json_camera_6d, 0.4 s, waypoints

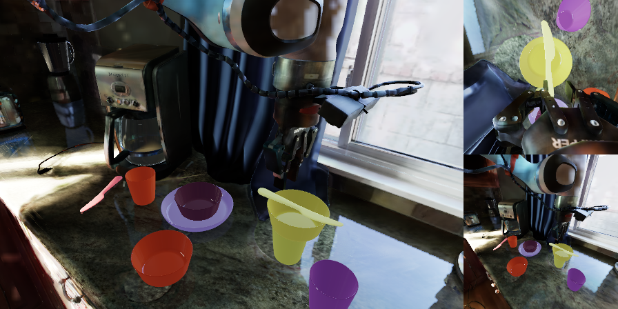R 101 44 528, -5 88 47, -67 32 -67, 37. Camera 481, 1 -88 -47
{"arm": {"position": [0.101, 0.044, 0.528], "rotation": [0.737, 0.347, -0.580, -0.674, 0.317, -0.667], "gripper": 0.037}}

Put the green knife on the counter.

{"arm": {"position": [0.117, 0.056, 0.535], "rotation": [0.781, 0.298, -0.549, -0.624, 0.356, -0.696], "gripper": 0.036}}
